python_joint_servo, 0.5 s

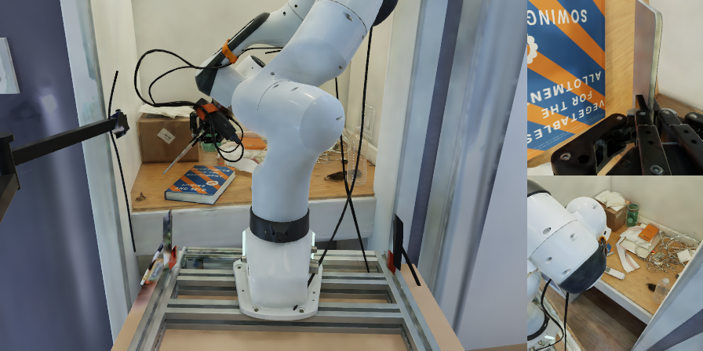R joints -55 38 72 -146 2 182 16, 503 268 153, 25 63 -73, 12 73 67, 6. Camera -694 19 506, 93 2 -36, 2 -100 0
arm.servo_j([-0.967, 0.665, 1.258, -2.549, 0.033, 3.176, 0.285])
arm.gripper.move(0.006)

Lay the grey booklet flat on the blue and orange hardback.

arm.servo_j([-0.998, 0.616, 1.240, -2.677, 0.057, 3.316, 0.300])
arm.gripper.move(0.032)
